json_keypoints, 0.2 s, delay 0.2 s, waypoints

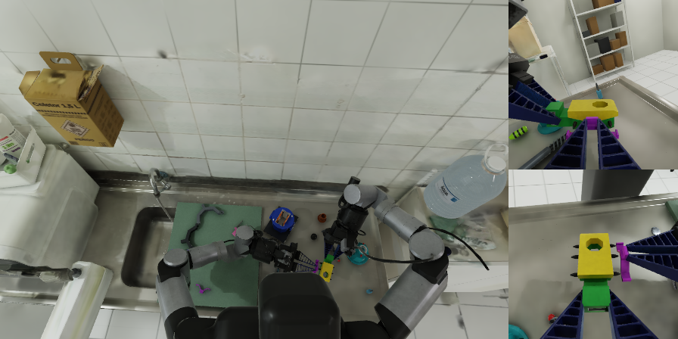R 261 -222 100, -64 33 -70, 31 94 16, 26. L 228 -160 103, -35 -94 0, -91 34 -25, 13. Camera 58 50 1170, 48 0 -88, -2 -100 -1
{"right": {"points": [338.0, -260.9, 183.3, 254.3, -243.2, 96.1, 268.5, -199.9, 103.4]}, "left": {"points": [270.4, -47.6, 102.8, 213.0, -154.2, 98.5, 242.9, -165.6, 106.8]}}

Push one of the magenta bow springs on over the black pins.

{"right": {"points": [338.5, -261.5, 182.6, 258.6, -231.1, 97.9, 264.7, -212.4, 101.1]}, "left": {"points": [269.5, -48.9, 104.5, 218.3, -157.8, 102.4, 236.4, -164.6, 107.4]}}
